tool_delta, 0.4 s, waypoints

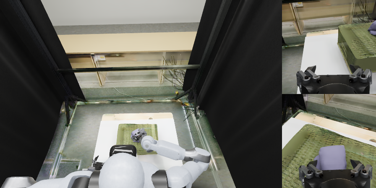R -53 1164 558, -27 76 59, 91 0 42, 89. L -324 1174 373, 10 55 83, 99 1 -12, 89. Camera 1324, -1 75 67, 100 2 0

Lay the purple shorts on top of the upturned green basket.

R500526406500499500501 L500500500500500500501
